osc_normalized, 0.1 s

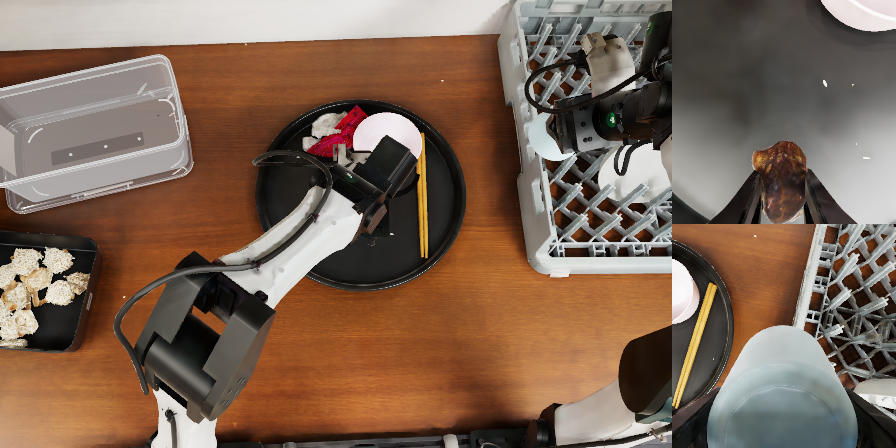R 418 -298 240, 47 10 -88, 19 -98 -1, 64. L 358 5 70, 32 1 -95, -2 -100 -2, 24. Camera 28 47 893, 37 -2 -93, -5 -100 0

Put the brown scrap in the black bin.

[0.000, 0.000, 0.000, 0.000, 0.000, 0.000, -0.25, -0.022, 0.085, 0.022, 0.006, -0.007, -0.012, 0.52]
